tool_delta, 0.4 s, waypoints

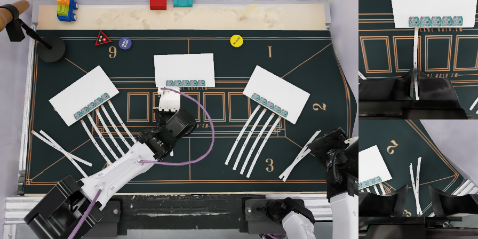R 479 741 -4, 49 77 41, 63 1 -78, 64. L -27 788 106, 3 78 62, 100 -3 -2, 8. Camera 813, 1 99 12, 100 -1 0

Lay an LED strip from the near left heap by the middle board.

R500500501500500500501 L496493501502499501492
